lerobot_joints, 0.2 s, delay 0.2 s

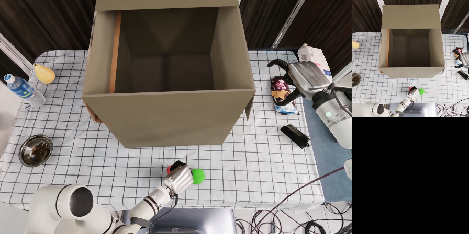R joints 49 -51 7 -78 -76 44 24, 553 -327 308, 23 57 -79, 90 19 40, 105, tips -18 63 141, -24 158 141, -27 81 82, -41 81 70, -57 80 61. L joints -84 -115 14 -86 30 69 78, 339 -22 33, 43 19 -88, 40 -92 0, 45, tips -16 86 125, -5 123 148, 9 80 89, 27 80 84, 43 78 76. Camera 207 -32 882, 40 1 -92, -2 -100 -2
{"right_j1.pos": 49.3, "right_j2.pos": -51.2, "right_j3.pos": 7.3, "right_j4.pos": -78.2, "right_j5.pos": -75.9, "right_j6.pos": 44.2, "right_j7.pos": 23.5, "right_grip.pos": 99, "right_thumb_x.pos": -18.0, "right_thumb_y.pos": 62.8, "right_thumb_z.pos": 140.8, "right_index_x.pos": -23.5, "right_index_y.pos": 158.0, "right_index_z.pos": 140.6, "right_middle_x.pos": -26.8, "right_middle_y.pos": 80.9, "right_middle_z.pos": 81.6, "right_ring_x.pos": -41.4, "right_ring_y.pos": 81.3, "right_ring_z.pos": 70.3, "right_little_x.pos": -56.6, "right_little_y.pos": 80.1, "right_little_z.pos": 60.7, "left_j1.pos": -84.3, "left_j2.pos": -115.1, "left_j3.pos": 13.7, "left_j4.pos": -85.7, "left_j5.pos": 30.2, "left_j6.pos": 68.9, "left_j7.pos": 77.6, "left_grip.pos": 44, "left_thumb_x.pos": -15.8, "left_thumb_y.pos": 85.7, "left_thumb_z.pos": 124.8, "left_index_x.pos": -4.7, "left_index_y.pos": 123.5, "left_index_z.pos": 147.7, "left_middle_x.pos": 9.5, "left_middle_y.pos": 80.4, "left_middle_z.pos": 89.4, "left_ring_x.pos": 26.7, "left_ring_y.pos": 80.5, "left_ring_z.pos": 83.7, "left_little_x.pos": 43.5, "left_little_y.pos": 77.5, "left_little_z.pos": 76.1}

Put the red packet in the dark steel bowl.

{"right_j1.pos": 49.3, "right_j2.pos": -51.2, "right_j3.pos": 7.3, "right_j4.pos": -78.2, "right_j5.pos": -75.9, "right_j6.pos": 44.2, "right_j7.pos": 23.5, "right_grip.pos": 100, "right_thumb_x.pos": -18.0, "right_thumb_y.pos": 62.8, "right_thumb_z.pos": 140.8, "right_index_x.pos": -23.5, "right_index_y.pos": 158.1, "right_index_z.pos": 140.6, "right_middle_x.pos": -26.8, "right_middle_y.pos": 80.9, "right_middle_z.pos": 81.6, "right_ring_x.pos": -41.4, "right_ring_y.pos": 81.3, "right_ring_z.pos": 70.3, "right_little_x.pos": -56.6, "right_little_y.pos": 80.1, "right_little_z.pos": 60.7, "left_j1.pos": -84.6, "left_j2.pos": -101.6, "left_j3.pos": 11.4, "left_j4.pos": -105.8, "left_j5.pos": 26.7, "left_j6.pos": 75.0, "left_j7.pos": 78.7, "left_grip.pos": 0, "left_thumb_x.pos": -15.8, "left_thumb_y.pos": 85.7, "left_thumb_z.pos": 124.8, "left_index_x.pos": -4.7, "left_index_y.pos": 123.5, "left_index_z.pos": 147.7, "left_middle_x.pos": 9.5, "left_middle_y.pos": 80.4, "left_middle_z.pos": 89.4, "left_ring_x.pos": 26.7, "left_ring_y.pos": 80.5, "left_ring_z.pos": 83.7, "left_little_x.pos": 43.5, "left_little_y.pos": 77.5, "left_little_z.pos": 76.1}
